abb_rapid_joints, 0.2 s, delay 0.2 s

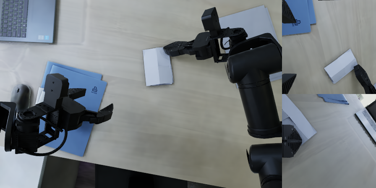R joints -28 -28 21 -85 -11 54 66, 511 -106 28, 10 76 -65, 79 -45 -40, 0. L joints -52 82 -65 -140 119 40 38, 319 134 116, 29 -40 -87, -45 -86 24, 105. Camera 302 -4 718, 5 0 -100, 0 -100 0
T_ROB_R: MoveAbsJ [-28.3,-27.5,21.0,-85.3,-11.1,54.4,65.6], vmax, fine, tool0;
T_ROB_R: g_MoveTo 0.0;
T_ROB_L: MoveAbsJ [-51.7,81.9,-65.3,-139.8,118.8,39.9,37.8], vmax, fine, tool0;
T_ROB_L: g_MoveTo 105.5;

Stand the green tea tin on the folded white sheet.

T_ROB_L: MoveAbsJ [-51.9,93.3,-64.5,-144.7,111.9,42.9,28.0], vmax, fine, tool0;
T_ROB_L: g_MoveTo 105.4;
